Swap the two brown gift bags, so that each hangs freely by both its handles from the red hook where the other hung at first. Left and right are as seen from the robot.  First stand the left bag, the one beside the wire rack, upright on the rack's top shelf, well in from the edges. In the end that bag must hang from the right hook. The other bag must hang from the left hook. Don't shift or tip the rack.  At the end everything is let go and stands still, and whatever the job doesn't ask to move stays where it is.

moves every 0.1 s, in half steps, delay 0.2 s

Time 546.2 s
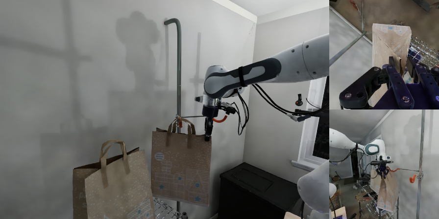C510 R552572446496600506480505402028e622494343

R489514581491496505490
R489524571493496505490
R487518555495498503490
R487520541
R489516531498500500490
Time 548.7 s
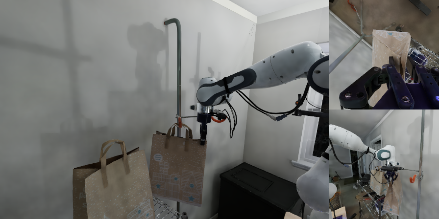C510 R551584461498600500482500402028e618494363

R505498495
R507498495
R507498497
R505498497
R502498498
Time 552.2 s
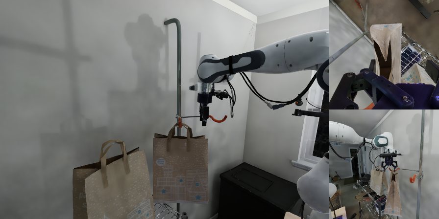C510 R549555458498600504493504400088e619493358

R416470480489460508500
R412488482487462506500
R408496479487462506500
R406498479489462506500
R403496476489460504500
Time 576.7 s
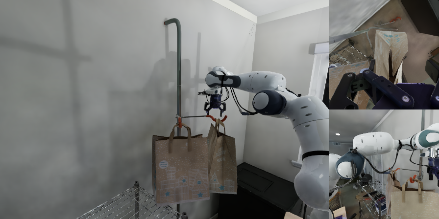C510 R588565534500600505600500497088e618523417

R503498492
R503496492
R501496494
hold
hold
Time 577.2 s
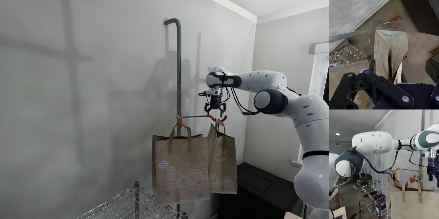C510 R589565532501600505600499498088e618521416

hold
R499502504
R499502504
R499502504
R499502504
R499502504
R497502504
R497502504
R497502504
R497502504
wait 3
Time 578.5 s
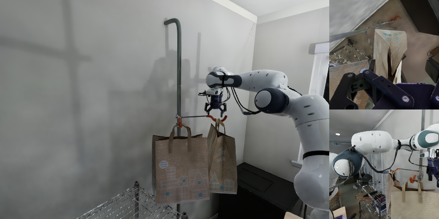C510 R589565532501600505600499497088e619521415

hold
R498496502
R498496502
hold
hold
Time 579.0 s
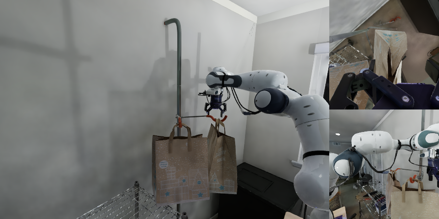C510 R589565533501600505600499497088e619521416

done
